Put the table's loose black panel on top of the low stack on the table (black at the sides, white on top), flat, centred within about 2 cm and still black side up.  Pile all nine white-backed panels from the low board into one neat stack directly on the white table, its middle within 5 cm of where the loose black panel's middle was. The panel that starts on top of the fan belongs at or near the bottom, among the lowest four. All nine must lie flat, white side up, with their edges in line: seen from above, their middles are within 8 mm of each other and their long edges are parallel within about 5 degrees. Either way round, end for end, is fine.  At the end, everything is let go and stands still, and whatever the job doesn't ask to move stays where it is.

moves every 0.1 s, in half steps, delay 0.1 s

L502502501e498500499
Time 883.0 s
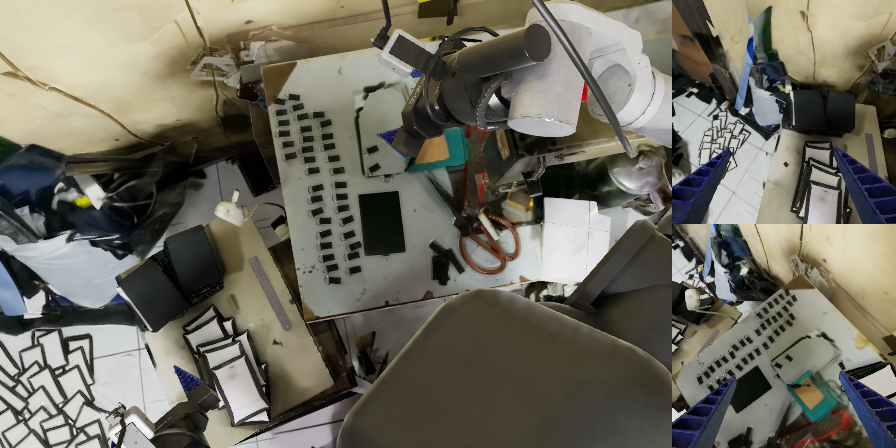C578 R522700336450583526547501588104e613659303 L430729237448558563578501563103e512687147

L503506502e496500500
L506514506499500497500e492502497
L511524509497498493500e487502499
L514528511497498493500e481502497
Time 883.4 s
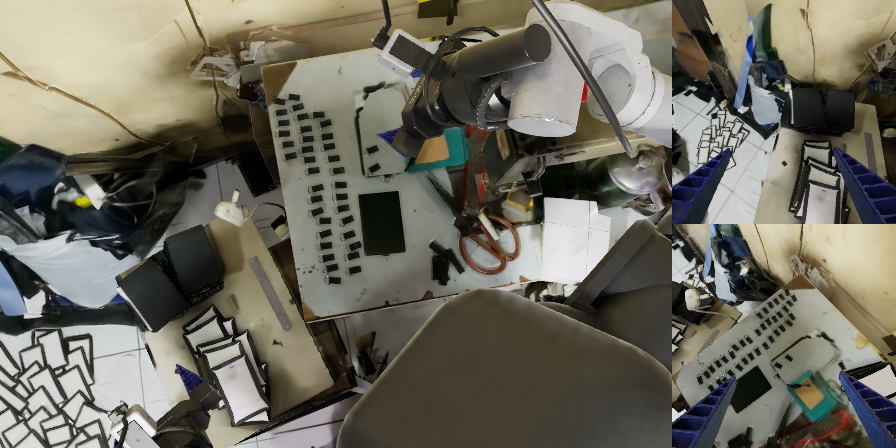C578 R522700336450583526547501588104e613659303 L431731238449559563577500564103e511687147

L520534513496498495500e480502494
L520538513496498495500e475502494
L524542515496500495500e473502494
L523544512495500497500e468502494
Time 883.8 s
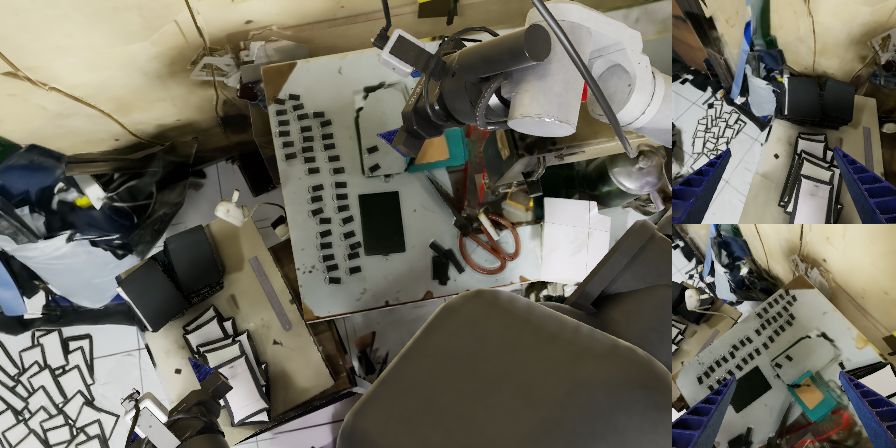C578 R522700336450583526547501588104e613659303 L434739240450563560576498565103e506687145

L527546513495500497500e467500493
L530546509495500497500e465500495
L529546507496500500500e464498494
L528546504496502502500e462498492
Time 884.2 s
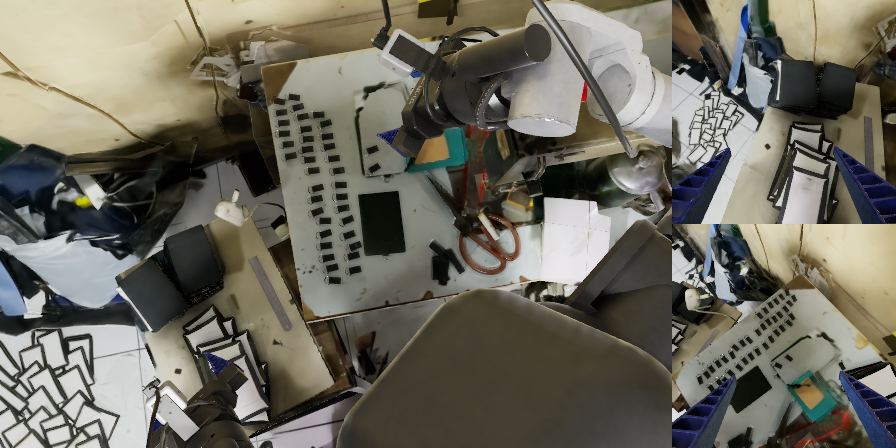C578 R522700336450583526547501588104e613659303 L439748242450565557574499567103e500687144

L531544501496504502500e462496492
L530542498497504505500e459496493
L529540495498506506500e459494493
L531542492498508506500e461492494
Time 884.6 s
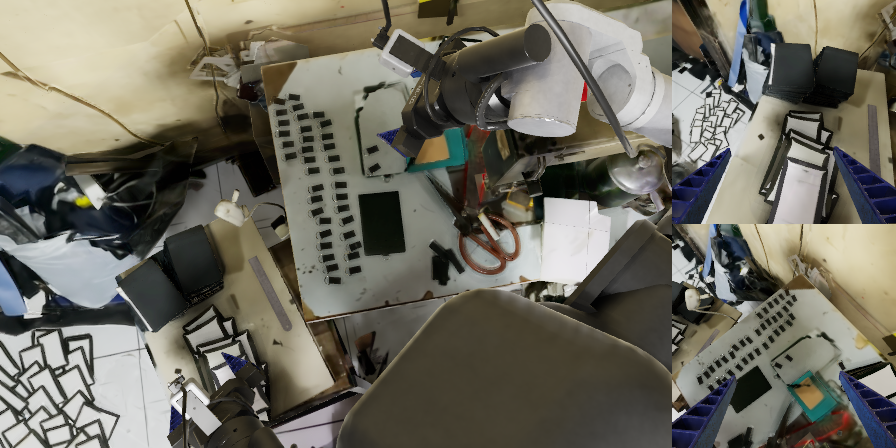C578 R522700336450583526547501588104e613659303 L444756241448565556575502566103e492686142

L527538487500510507500e461490494
L530536483501512506500e462490492
L529534481501512506500e462488492
L530532479501514506500e463488495
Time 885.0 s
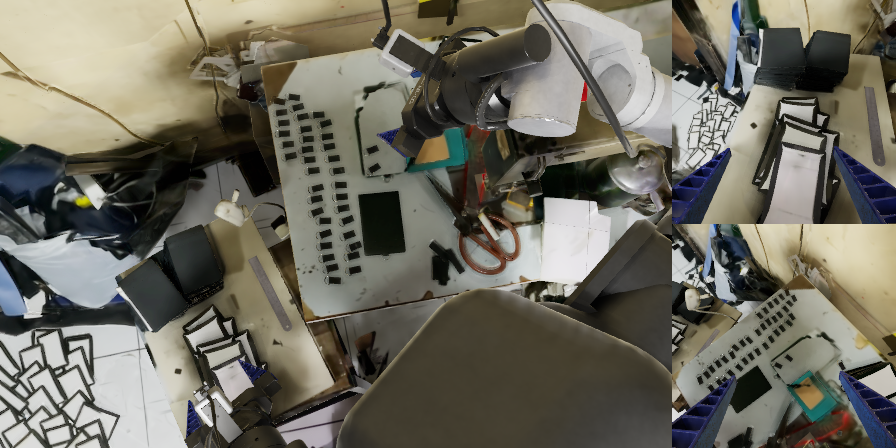C578 R522700336450583526547501588104e613659303 L450763239449562560579505562103e484684141

L528530475501516503500e465486495
L526528471501516503500e468486494
L524526470502514501500e472488496
L524526470500514500500e474488496
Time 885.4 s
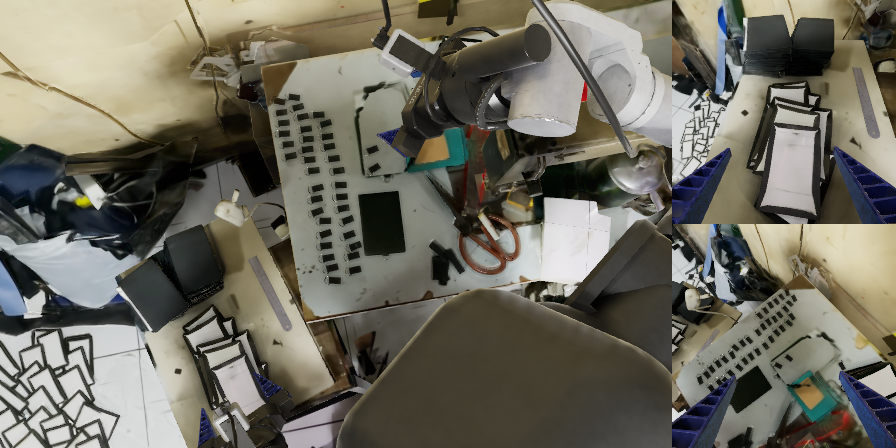C578 R522700336450583526547501588104e613659303 L455769234454559566584506554103e477681140

L521522471500514500500e476488497
L520520472498514499500e479488496
L516518475498512499500e482490498
L511512479499508497500e487492499
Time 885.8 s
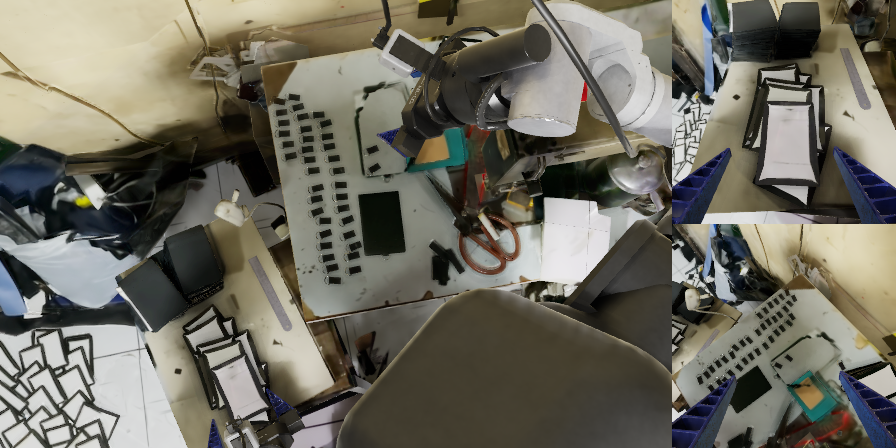C578 R522700336450583526547501588104e613659303 L459773228460559570589505546103e472679139

L509510482498506499500e489494498
L505506492e494498501
L502502497e497500501
hold
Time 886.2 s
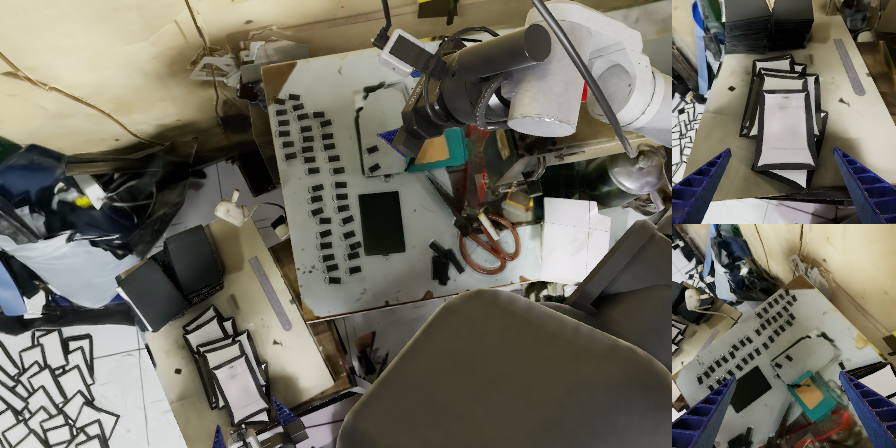C578 R522700336450583526547501588104e613659303 L461774225463560571590505543103e470678139

hold
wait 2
R500514486497512498480 L500500500500500500480
R498530473493522496480 L500500500500500500480
R495546452490530494489 L500500500500500500489
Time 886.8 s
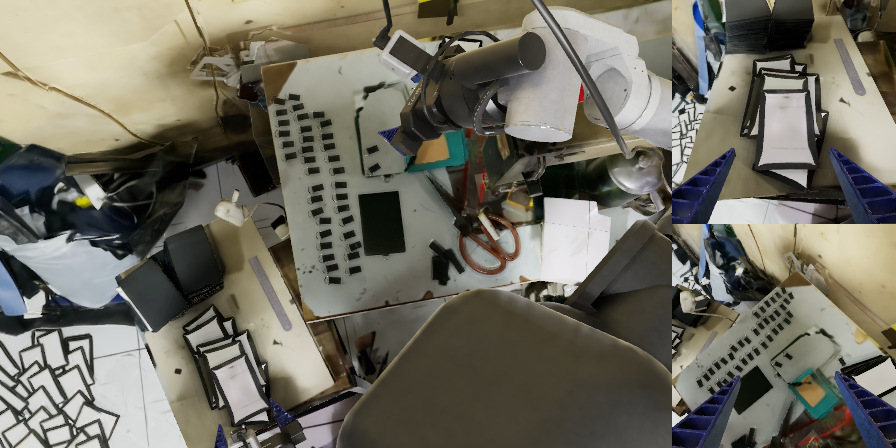C578 R522702335453584528553502585090e612660303 L461774225463560571590505543090e470678139

R496554443488538492500
R493558434487540491500
R491558435487540491500e447528516
R492556438487538491500e446522518
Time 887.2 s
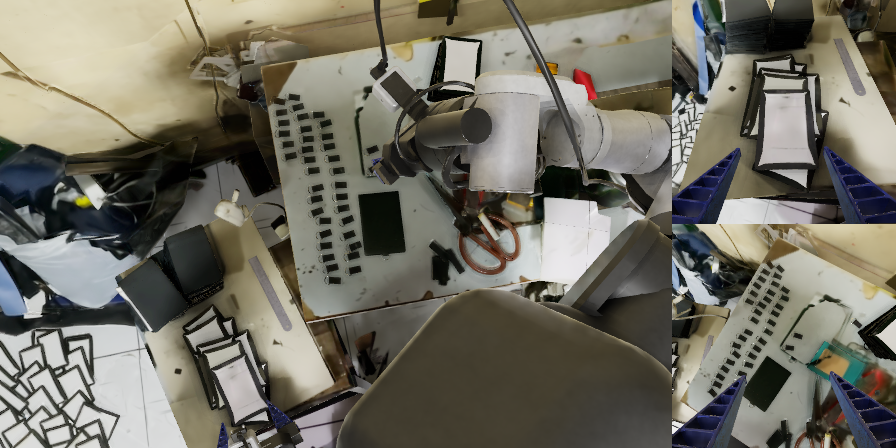C578 R522713324467589532576505564084e603668303 L461774225463560571590505543084e470678139

R498558444488538490500
R496556450487542491500
R496554457485542490500e445526501
R496564462488536490500e460514503
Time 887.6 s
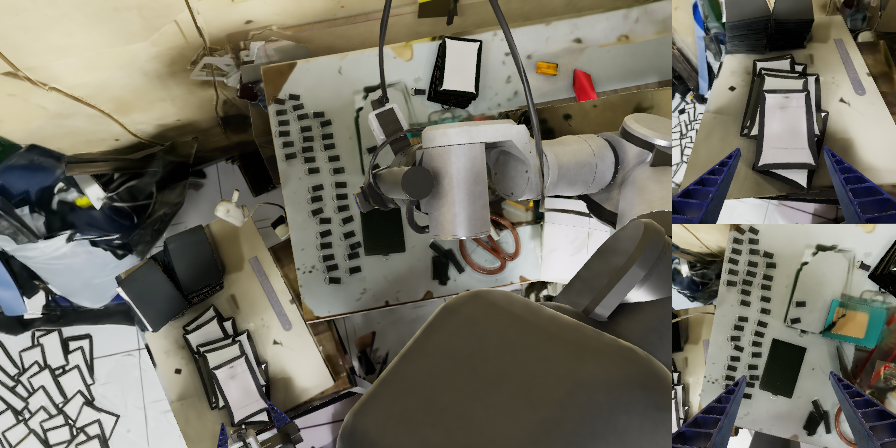C578 R522725314483593531593505537084e592675302 L461774225463560571590505543084e470678139

R500574467491530492500
R502594468492524495500
R502608475493520493500e492520479
R505590484494516494500e491508492
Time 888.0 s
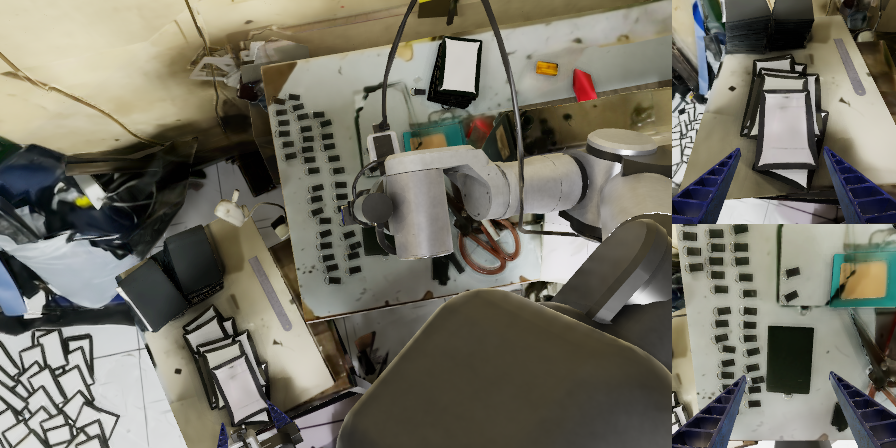C578 R521741307493596528599502516084e587680300 L461774225463560571590505543084e470678139

R505564496496512495500
R503532499498506499500
R501512498
hold
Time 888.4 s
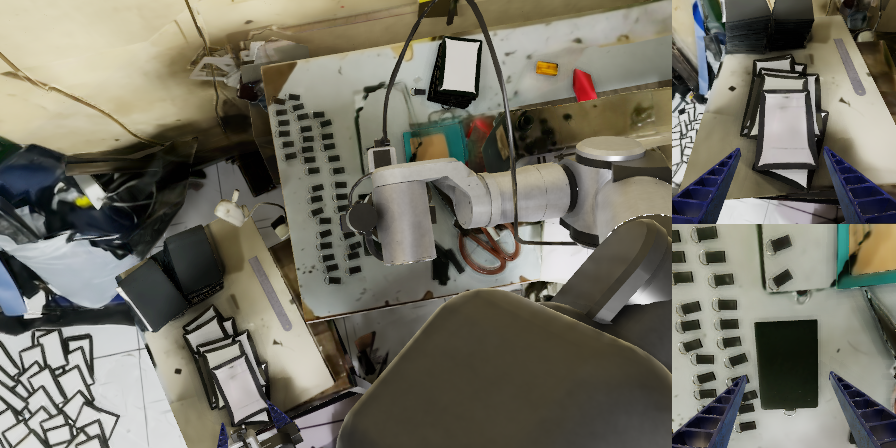C578 R521752306497597526600500509084e586681298 L461774225463560571590505543084e470678139

hold
hold
R502516501 L501516506
R502530501 L504534509501502498500
R504532498 L505534508
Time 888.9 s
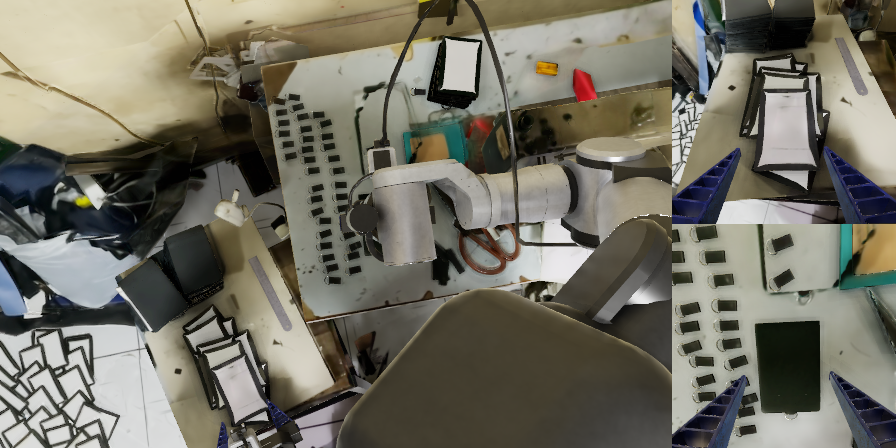C578 R521754306497596526600501509084e586681298 L461776226463560571590504543084e471679140

R502526497 L499528502
R501516498 L501518503
R501512498e494494510 L501514503
R499506497e494494513 L502508501
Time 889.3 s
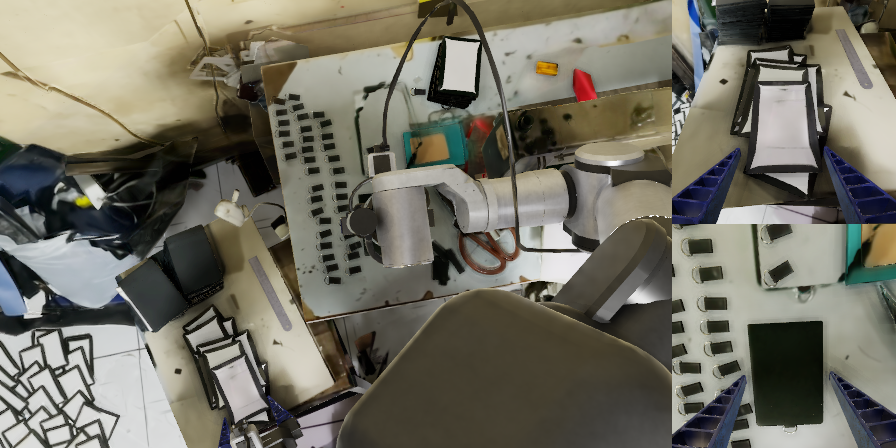C578 R521759306497597526600501509084e586682297 L460781226464560572591504542084e472682143

L503504502
L503502502
L503502502
hold
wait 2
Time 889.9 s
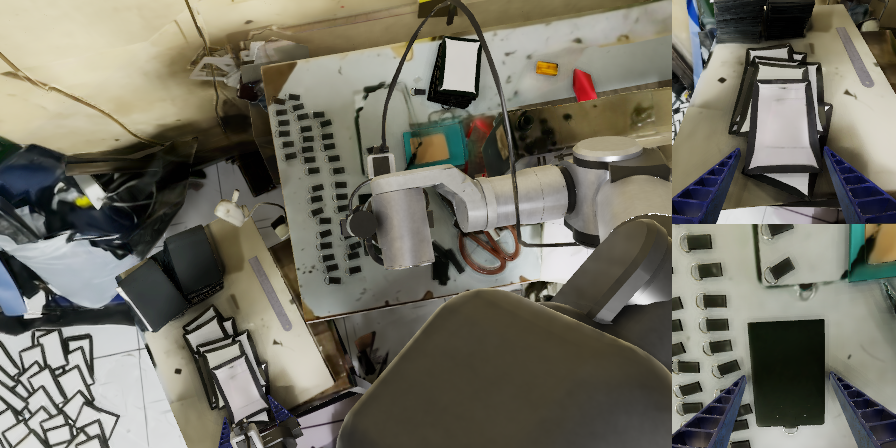C578 R521759306497597526600501509084e586681298 L461782227464560572591504542084e472682144

hold
hold
R500502500500500500478 L500500500500500500478
R500502500500500500478 L500500500500500500478
R500500500500500500488 L500500500500500500487
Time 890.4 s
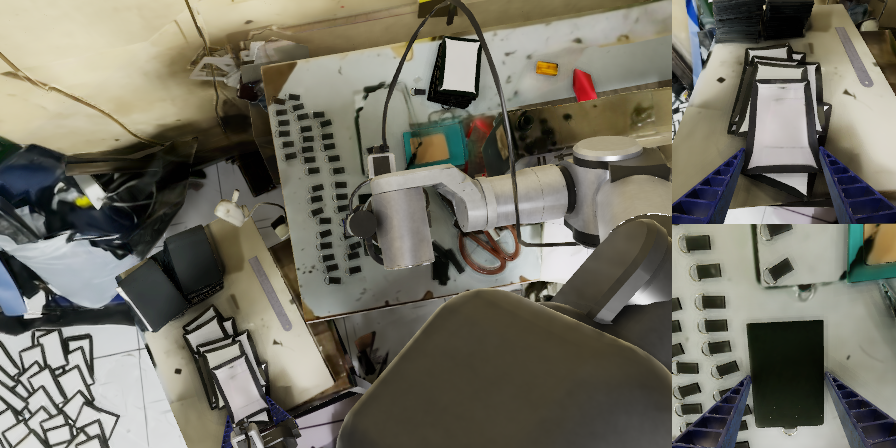C578 R522759306497597526600500509074e586681298 L461782227464560572591504542074e472682144

R498500499500500500491 L500500500500500500489
R498500499500500500491 L500500500500500500489
R500500500500500500491 L500500500500500500489
R500492500 L500490500
R500482500 L500482500
R499466502 L498468499
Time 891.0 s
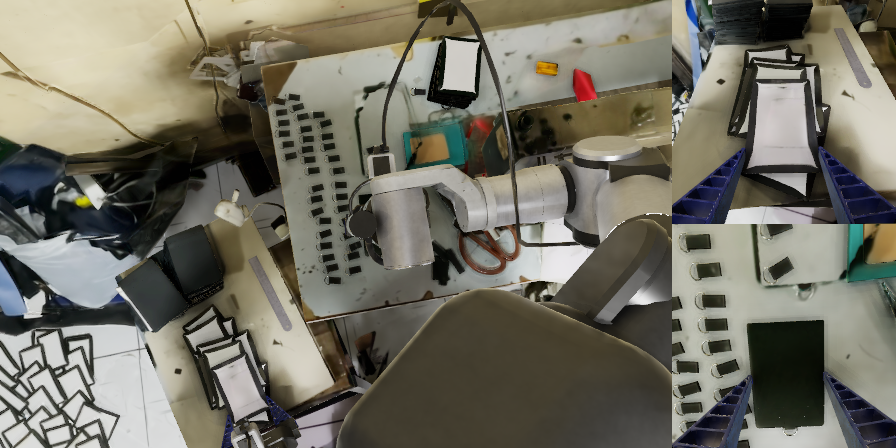C578 R522759306498597526600500509072e586681298 L461781227464560572591504541073e472682143

R497454505 L498458499
R497468505 L500470500
R498488503e497490512 L500488500
Re498492511
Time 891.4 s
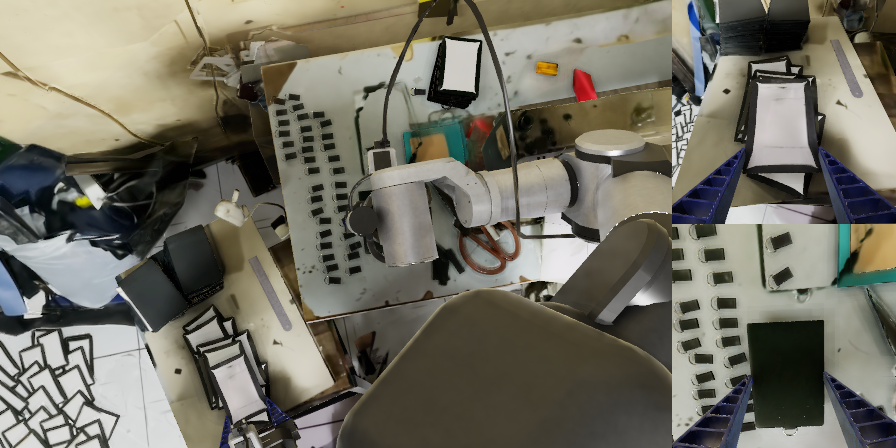C578 R521753306497597526600500509072e586680300 L461775227465560572591504541073e470679140

L497500498
L497500498
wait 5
R497484512 L502472501500504500490
R494468525 L502444504500506500490
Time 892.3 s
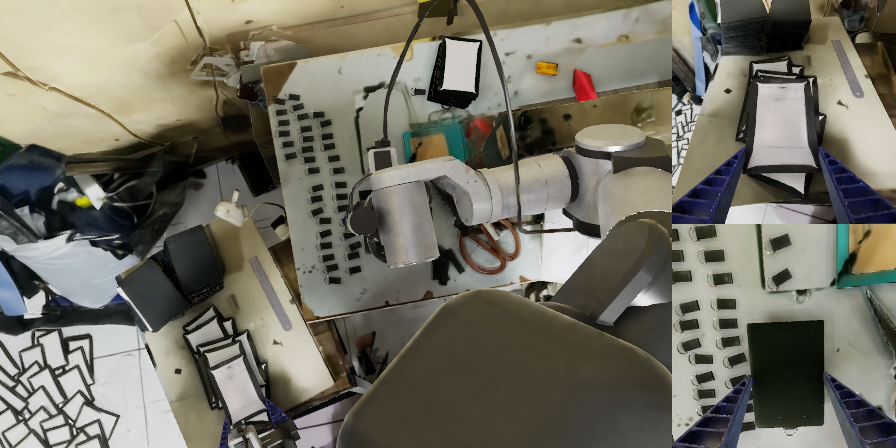C578 R522752306498597526600500509072e586678302 L461774227465560572591504541073e469678139

R489446555 L514408519501510498490
R489434573e492450554 L526384531501512498490
R493438593502504501490e497440557 L545394555504518498490
R500450600502506501490 L562416573504526498490
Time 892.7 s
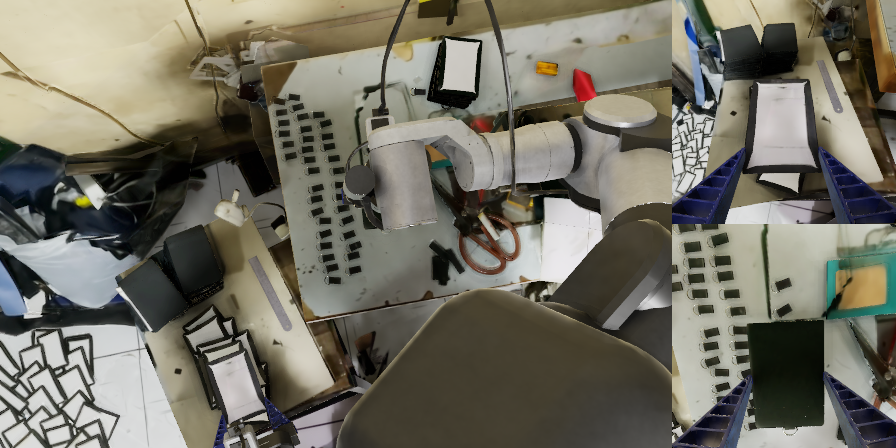C578 R520741317498597525600500509072e585672309 L464756230470561573594505534073e462670135

R510466604502510501490 L572450584502538497490
R513476606502512501490 L575474591500546496490
R522486607500512500490e507458526 L581488599502544497490
R526490604500512500490e507460523 L585494604502540497490
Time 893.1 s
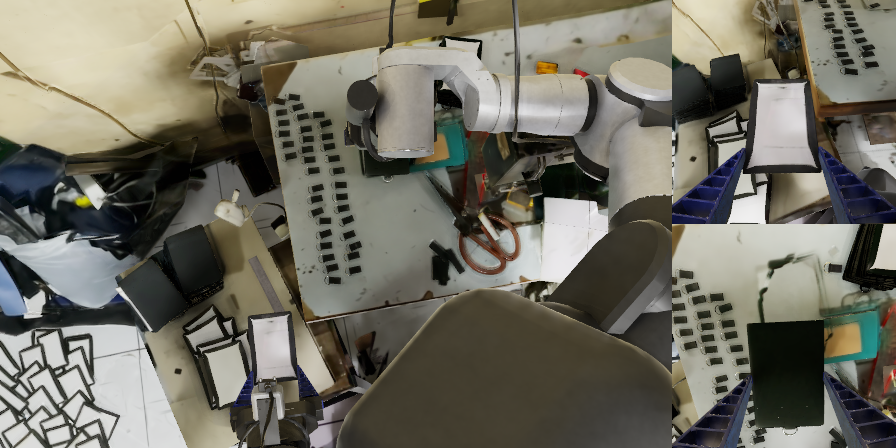C578 R522735337499597525600500504072e586663315 L479748247492562578600503507073e454670145

R539496603501514498490 L587502601501540498490
R546500598500514500490 L583502600500540500490
R562506589500512500490 L584504599500540500490
R572510581502510501490 L582502602503540499490
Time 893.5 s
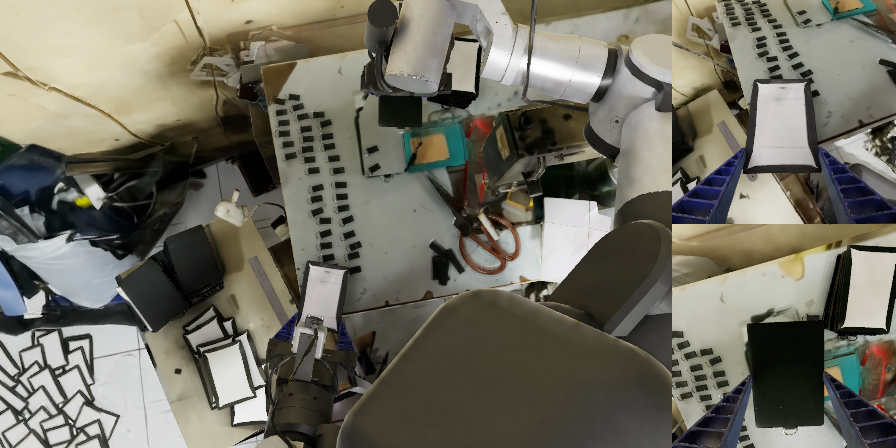C578 R530734358501597525600500496072e588657319 L497749267516562577598500479073e448675168

R586518567500510500490 L578504597501542498490
R593522559500510500490 L575506595500546500490
R594536550500510500490 L566514587501540503490
R592546545498510499490 L560522581501534503490
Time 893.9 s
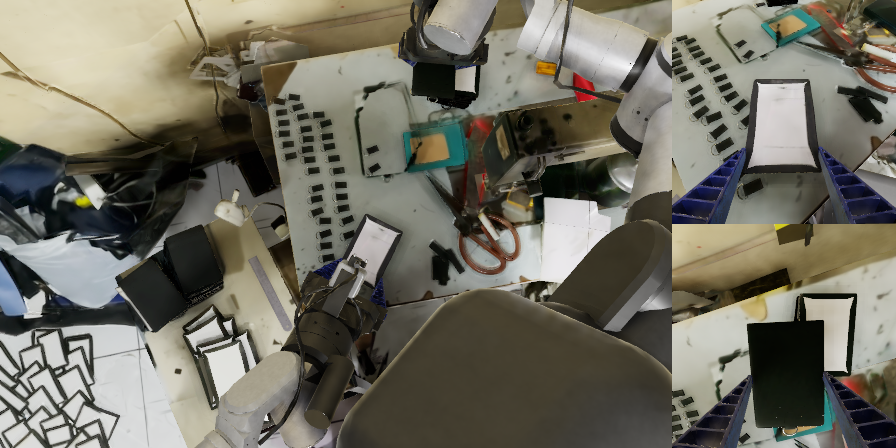C578 R546738371501597526600501491072e594654318 L514750286540561568587498451073e447672197

R567546529498508499490 L542534560501518503490
R540542516 L526538548501504503490
R517534504 L517534522
R514524500 L508522510
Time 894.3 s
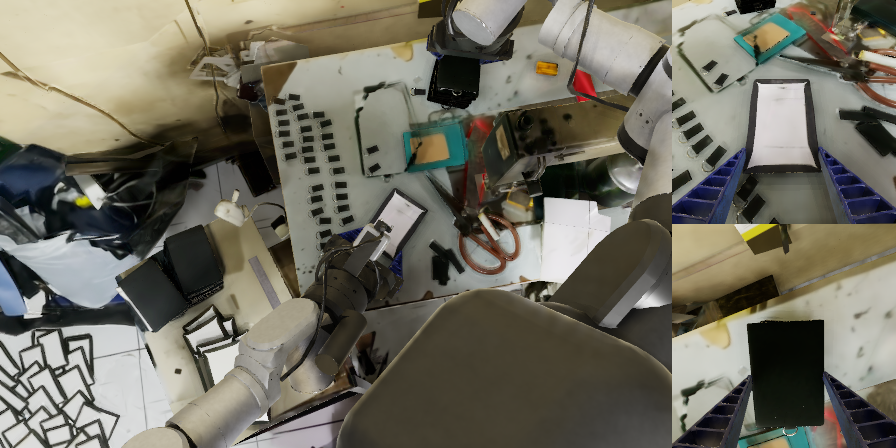C578 R557746377502597525599501487072e596655316 L523756298547561563581498442073e455671214

R507514497 L499514502
R504508498 L503504499
R501506498
R501504498
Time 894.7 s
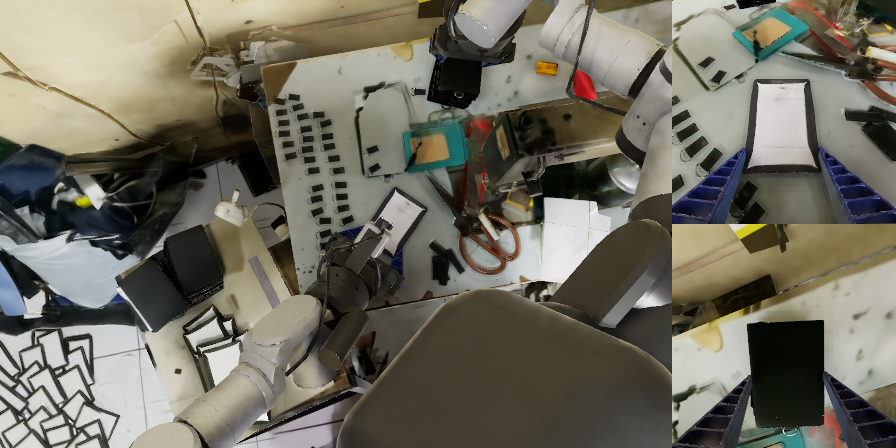C578 R559747377502597525599501486072e596656316 L523758299546562563581498442073e457672214

R501504498
R501504498
R501504498
hold
hold
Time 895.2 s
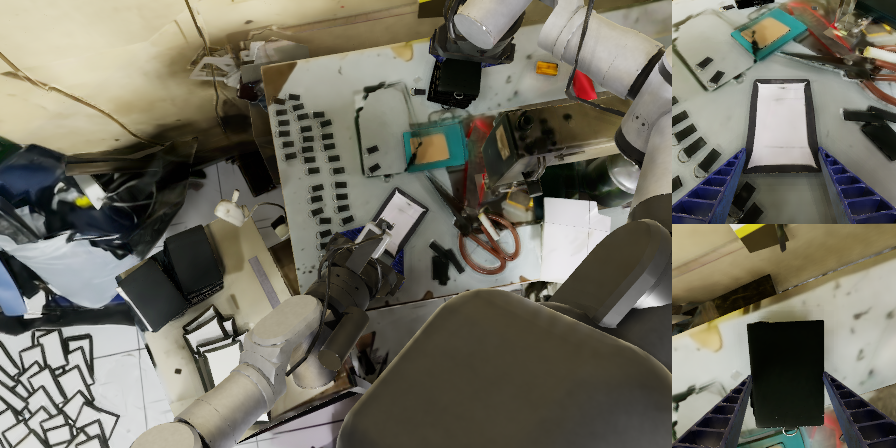C578 R558748377502597525599501486072e596656316 L524758299547562563581498442073e457672214

hold
R501500498500500500514 L500500500502502501514
R500500500500500500513 L500500500500502500511
R499498502500500500509 L500500500500500500508
hold
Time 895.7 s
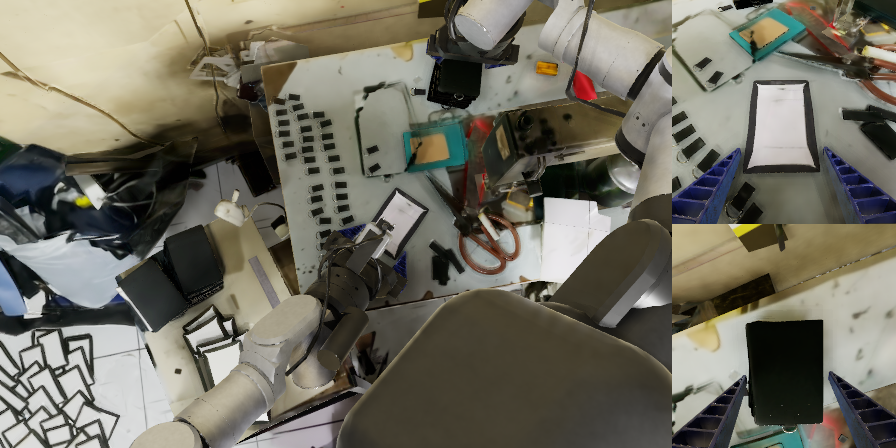C578 R559748376502597525599501486083e596656316 L524758299547562563581498441084e457672215

hold
hold
R500484500 L494490494
R500468500 L489478488
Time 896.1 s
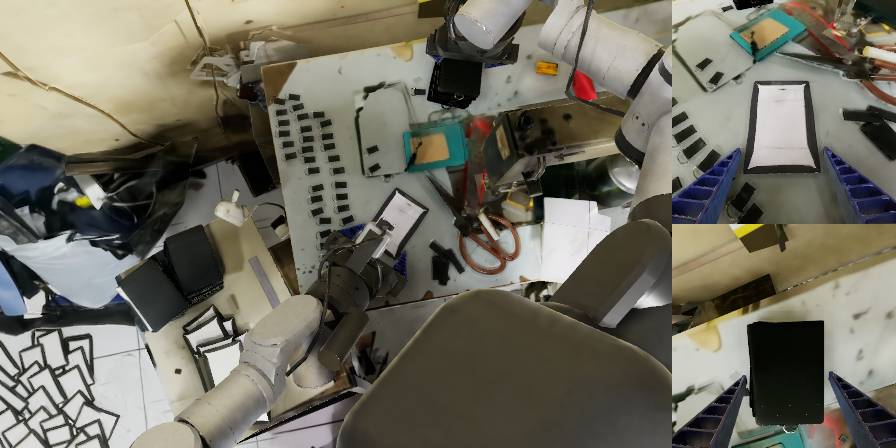C578 R559748376503597525599501487083e596656316 L524757298547562563581499441084e456672214

R496438502 L468468468
R493420500 L456464450
R483412501 L438474434499482502500
R477418499 L431480425502466501500
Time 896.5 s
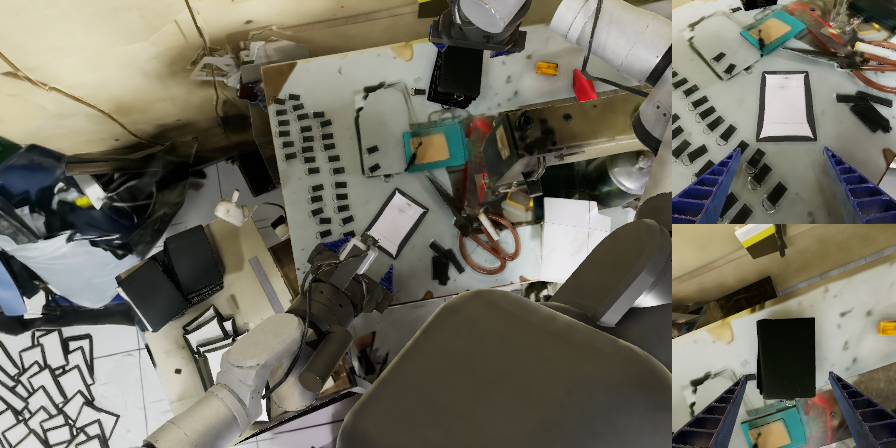C578 R558735376503597524599500486083e599650317 L515752291545562565582500443084e448669205

R469420499 L431490411501466498500
R465420499 L423494408501470498500
R468432498 L419496411500472500500
R472442499 L419498408500472500500
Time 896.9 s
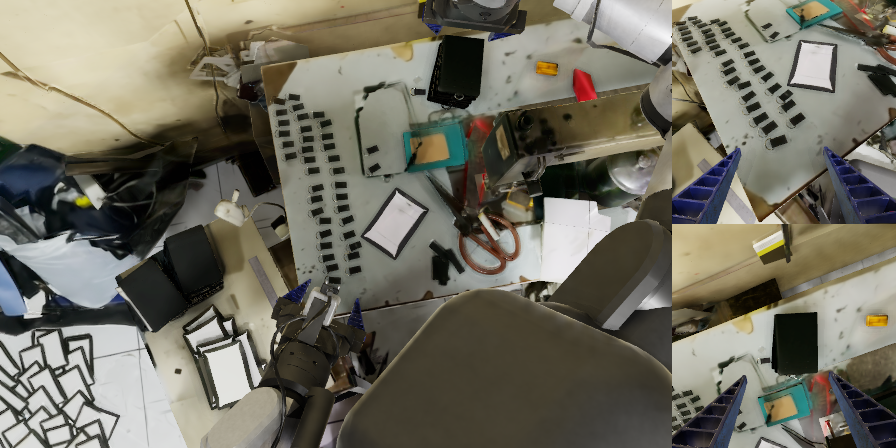C578 R553720375503597524599500486083e599644320 L499750273528561574593502463084e443671179

R484468499 L419498411500472500500
R492488502 L418500410500472500500
L418498410500472500500
L417500407499472502500
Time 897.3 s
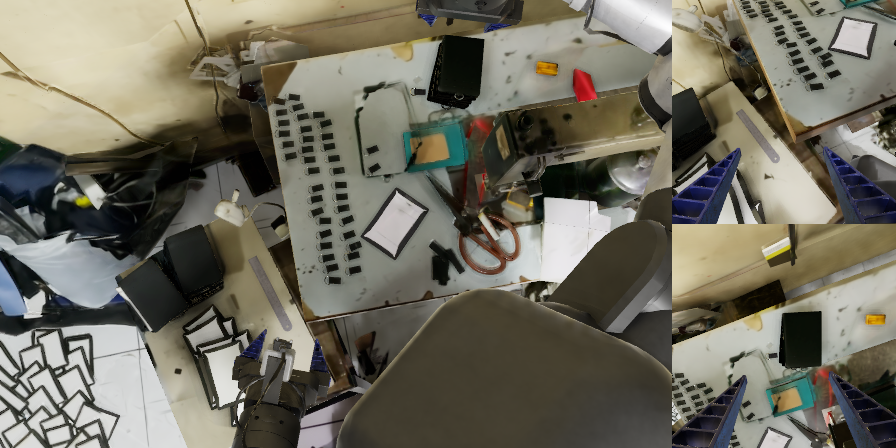C578 R550715375503597525599501487083e597642321 L481749255512561578599503483084e445668154

L418506410499468502500
L419514411500462500500
L428546419501466503500
L436574426499470502500
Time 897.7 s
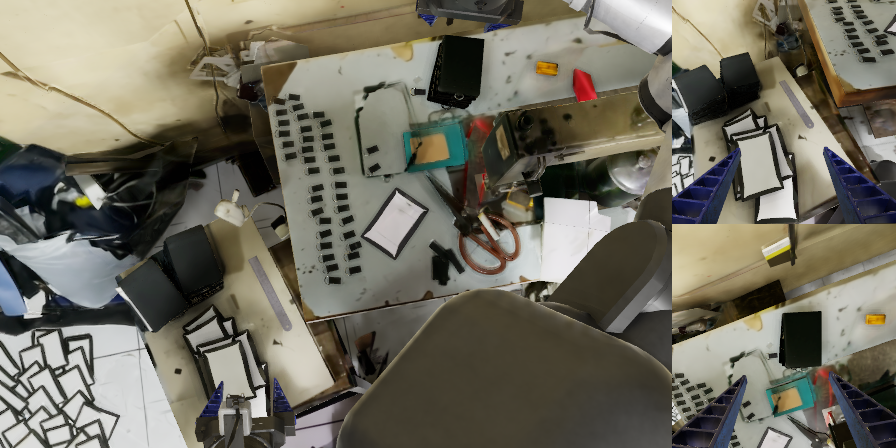C578 R550715375503597525599501486083e597642321 L464751238492560580600504507084e456664136

L455604448497472501500
L472608470499476502500
L490578479497484501500e591556513
L490560479494488501500e543532518
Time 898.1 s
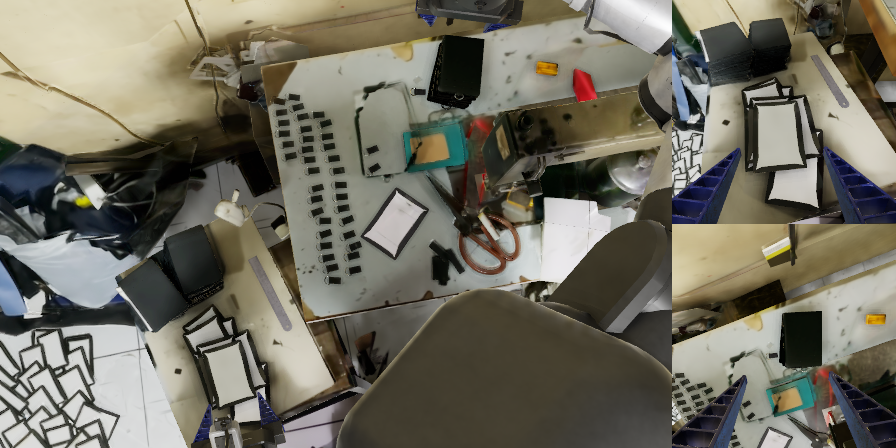C578 R550715375503597525599501486083e597642321 L457769230478559578597505523084e474675133

L494552491500490500500
L499532497
L501514498
hold
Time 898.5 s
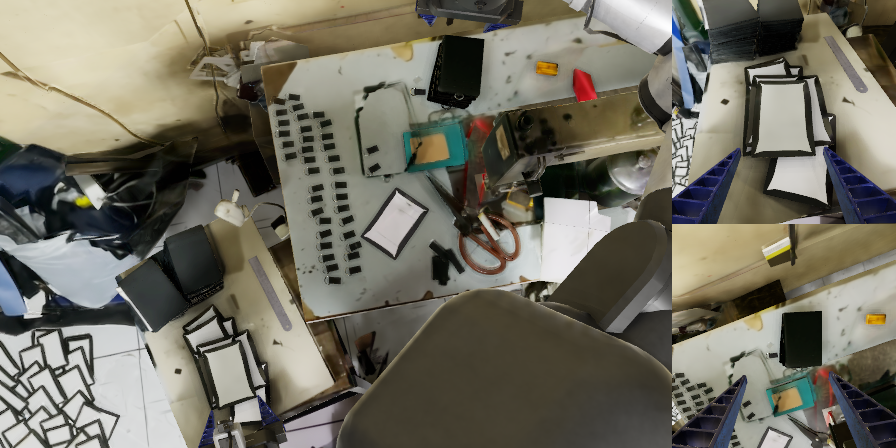C578 R550714375502597525599501486083e597642321 L456777228474560576596505529084e478680137

hold
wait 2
L501510503
L498522506498500503500
L498522506
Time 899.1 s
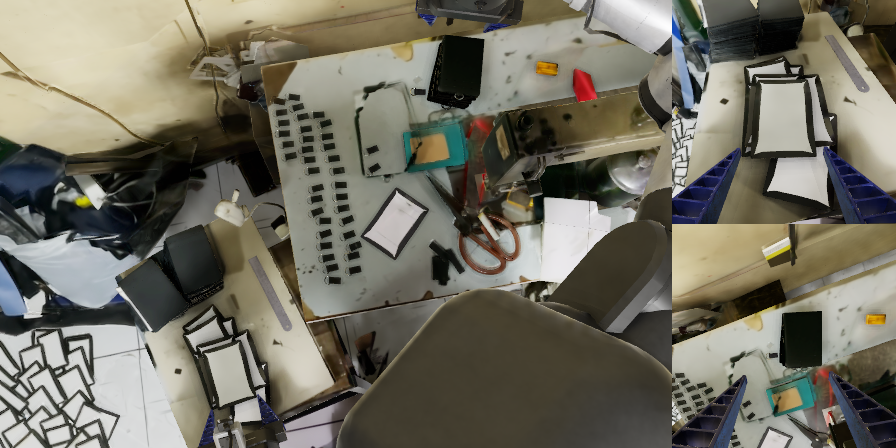C578 R550714375502597525599501486083e597642321 L456779229474560576596506529084e478680138

L498518503
L497512501
L499508502
L499504502
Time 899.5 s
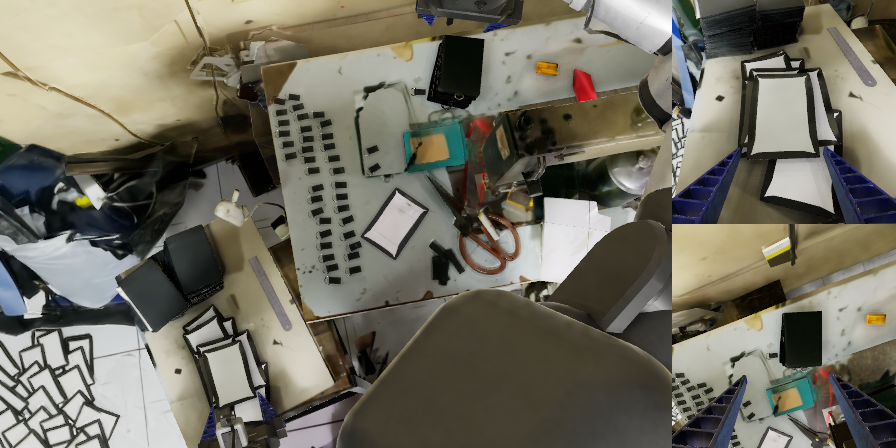C578 R550714375502597525599501486083e597642321 L455782230473560575596507529084e478682140

hold
hold
hold
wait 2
L500500500500500500478
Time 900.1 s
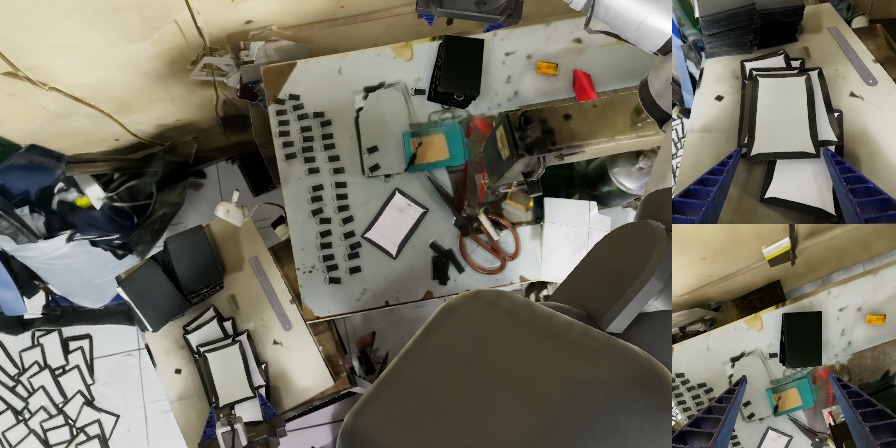C578 R550714375502597525599501486083e597642321 L455782230473560575596507529084e477683141

L500500500500500500478
L500500500500500500487
L500500500500500500490
L500500500500500500490
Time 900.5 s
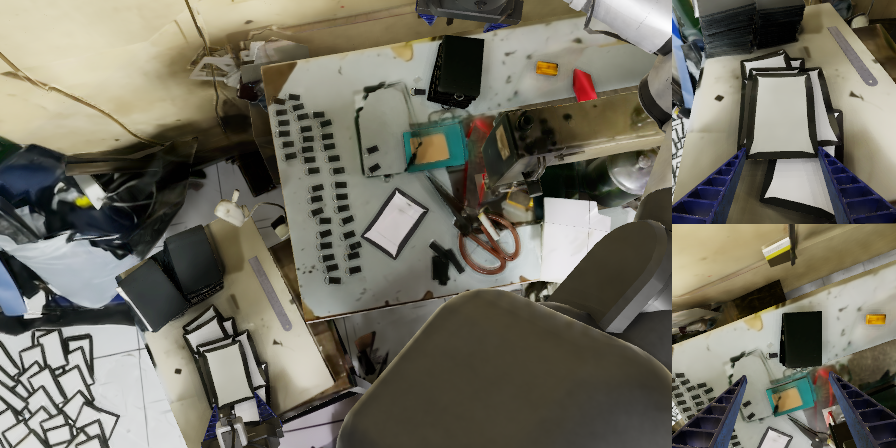C578 R550714375502597525599501486083e597642321 L455782230473560575596507529072e478682141

L500500500500500500490
L500492500
L500482500
L501468498
L499458497
L498470499
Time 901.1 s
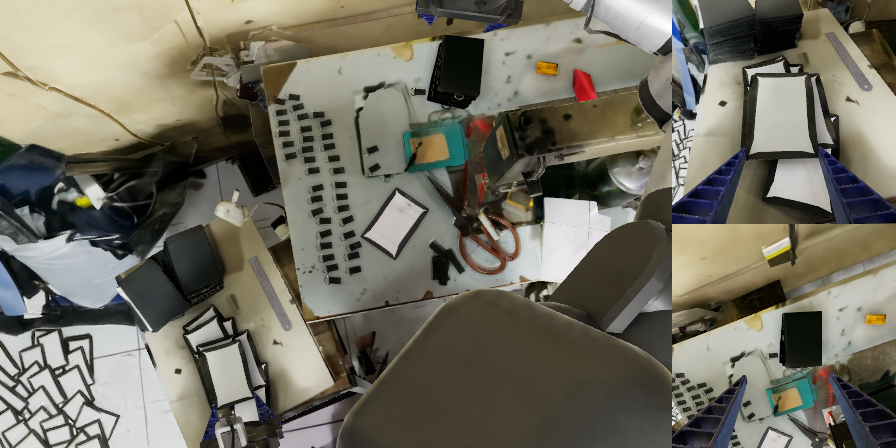C578 R550714375502597525599501486083e597642321 L455778230473560575596507528072e480681138

L499488502
hold
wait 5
L503472502501502498490
L505444503501506498490
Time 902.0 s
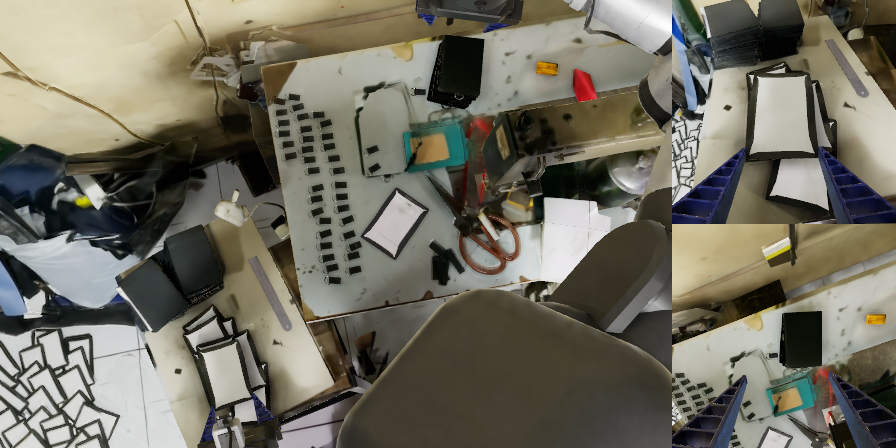C578 R550714375502597525599501486083e597642321 L455775230473560575596507529072e483680136

L512408515500508500490
L523388527500512500490
L550396551503520499490
L563416564503522499490
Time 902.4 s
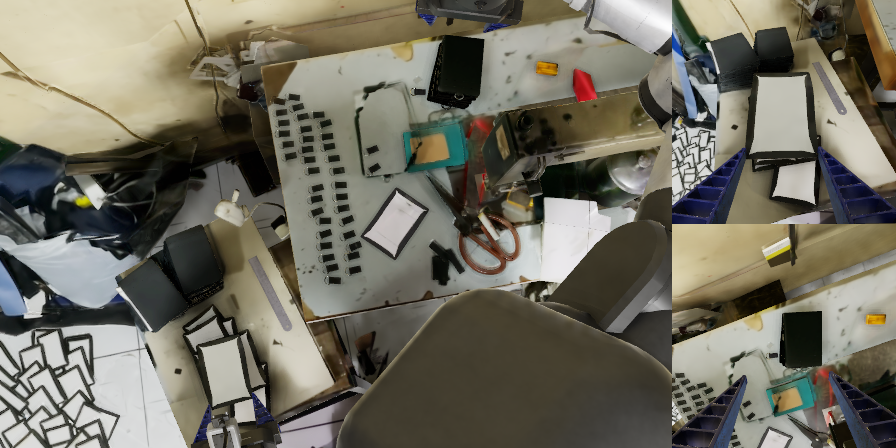C578 R550714375502597525599501486083e597642321 L458757233478561576597507522072e466669132

L576448577502532497490
L582472583499542497490
L583488586498540499490
L587496591501534498490
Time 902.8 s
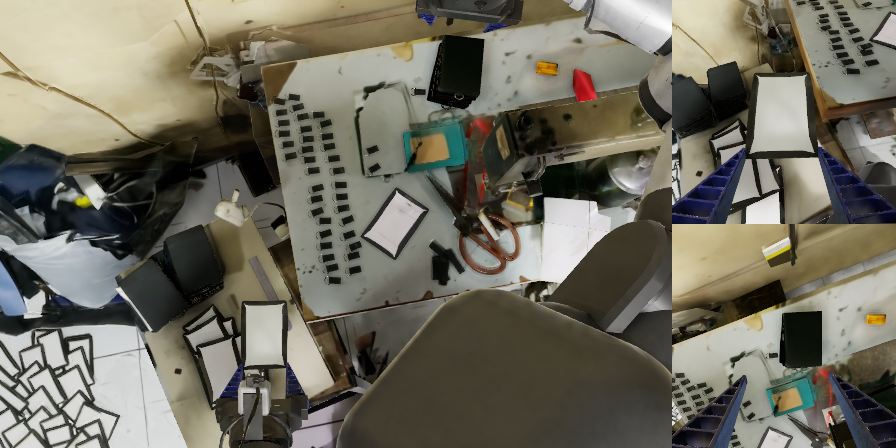C578 R550714375502597525599501486083e597642321 L475748248499561579600504498072e453668143

L586502588501532498490
L583506586500534500490
L582506588499534502490
L582504588499532502490
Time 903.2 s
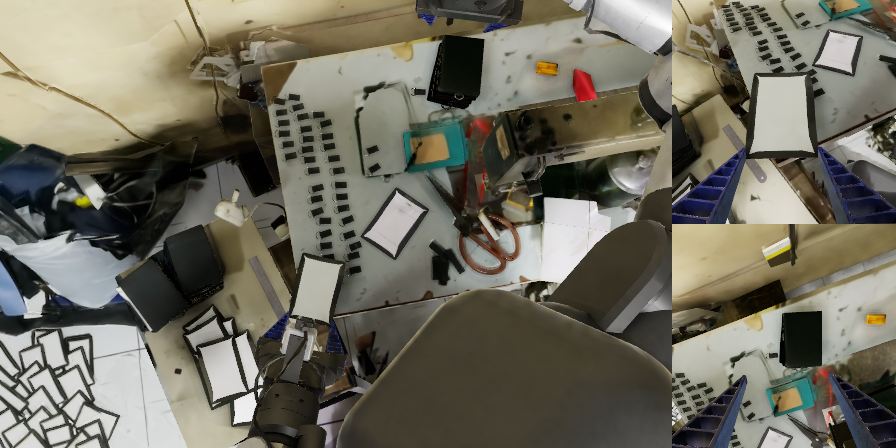C578 R550714375502597525599501486083e597642321 L494748267519561577597502474072e447673165

L580506587500536500490
L580508587500540500490
L569518582501534503490
L564524579501530503490
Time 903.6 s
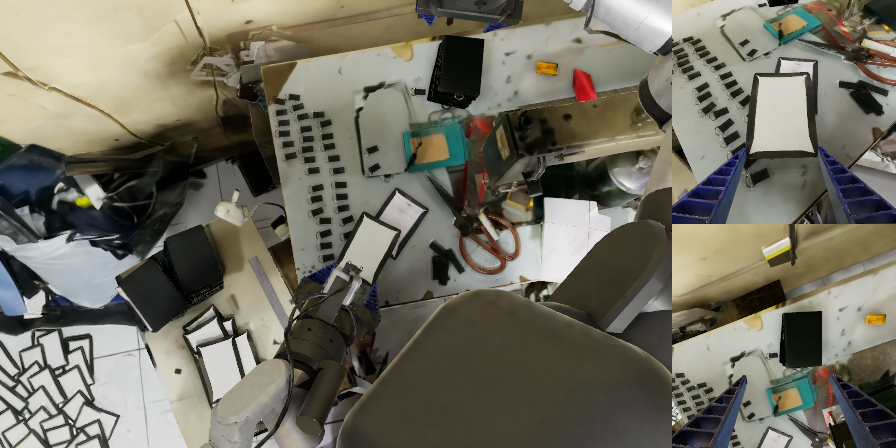C578 R550714375502597525599501486083e597642321 L512749284540561569587500450072e446673193

L544536557499516502490
L526538545
L510536521
L504524509
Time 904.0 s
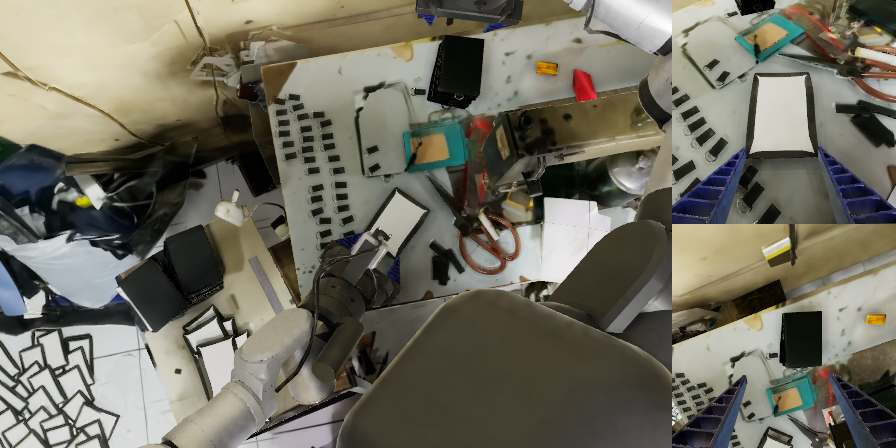C578 R550714375502597525599501486083e597642321 L522754295546561565581500442072e453672209

L496516502
L500506500
L497504501
L498502499
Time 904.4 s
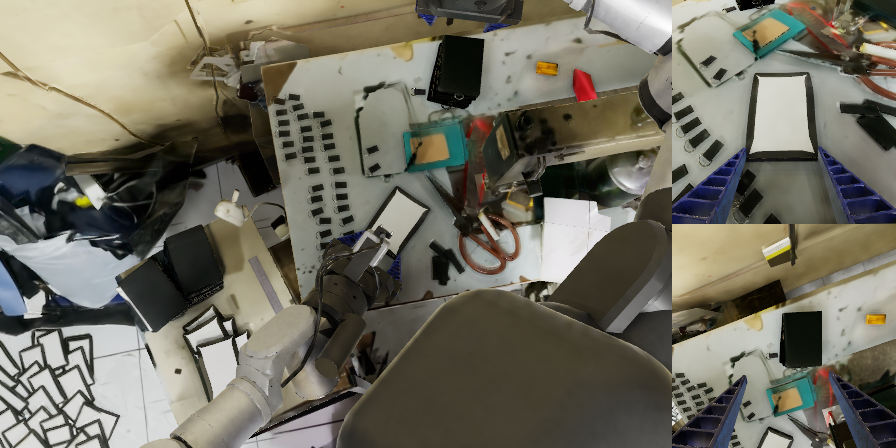C578 R550714375502597525599501486083e597642321 L522757296546561565581500442072e456674210

hold
hold
L496502500
L496502500
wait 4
L500500500500500500514
L500500500500500500512
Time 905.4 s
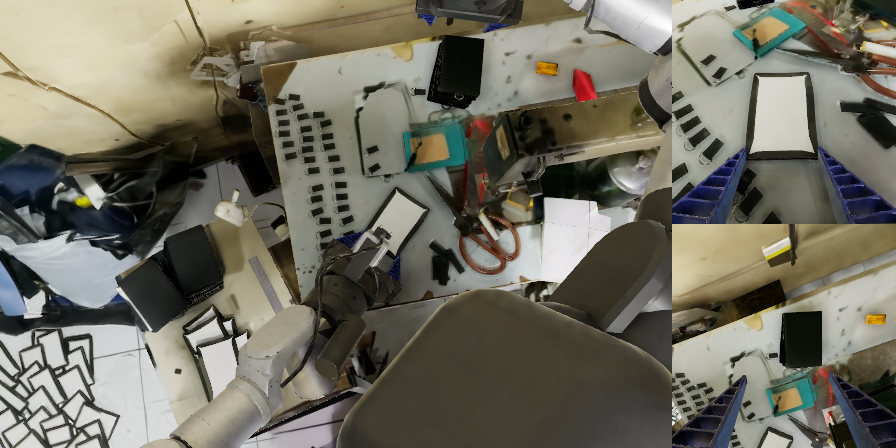C578 R550714375502597525599501486083e597642321 L522757296546561565581500442074e456674210

L500500500500500500508
hold
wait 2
L494490494
L489478488
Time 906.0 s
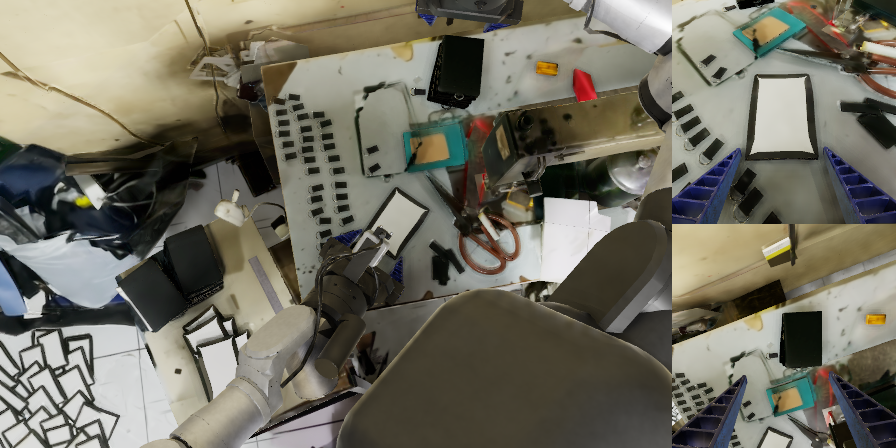C578 R550714375502597525599501486083e597642321 L522757296546561565581501442083e455673209

L471468467
L457464451
L437472439500484500500
L430480431502468501500
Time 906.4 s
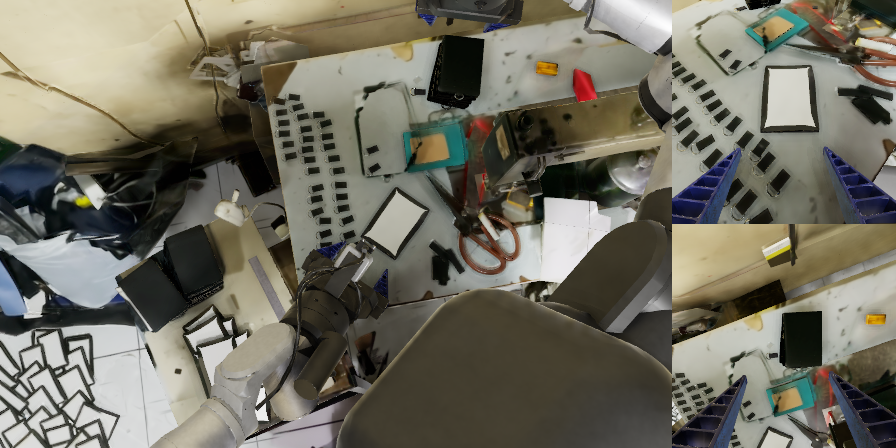C578 R550714375502597525599501486083e597642321 L513751289543562566583502444083e447670201

L427490420501466498500
L423494420499470497500
L419498420498472499500
L419496420500472500500
